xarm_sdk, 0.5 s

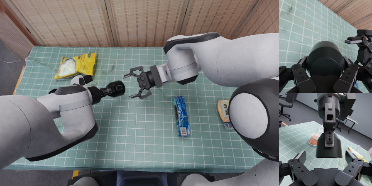R 450 47 166, -20 95 -26, 87 30 40, 85. L 444 111 152, 47 -61 -64, -5 -74 67, 70. Camera 130 -15 850, 39 1 -92, -3 -100 -2
right.set_servo_cartesian([449.6, 46.6, 165.5, 122.3, -61.4, 163.1])
right.set_gripper_position(850)
left.set_servo_cartesian([444.0, 110.6, 152.5, 133.7, -22.5, 18.0])
left.set_gripper_position(704)

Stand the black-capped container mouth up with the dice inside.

right.set_servo_cartesian([455.1, 51.4, 167.5, 120.9, -62.3, 163.9])
left.set_servo_cartesian([438.9, 115.6, 152.0, 134.9, -22.9, 18.3])
left.set_gripper_position(304)
